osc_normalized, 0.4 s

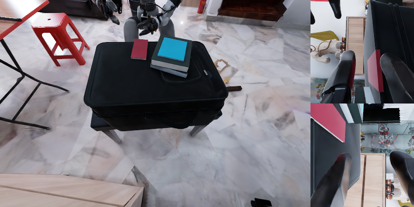R 223 -164 813, 84 52 -17, 14 9 99, 46. L 185 -58 728, 63 -78 -1, -4 -2 -100, 28. Camera 855 -59 1089, -51 7 -86, 11 99 1

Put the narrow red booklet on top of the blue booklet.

[0.000, 0.000, 0.000, 0.000, 0.000, 0.000, -0.34, 0.061, -0.025, -0.024, 0.013, 0.010, 0.009, 0.19]
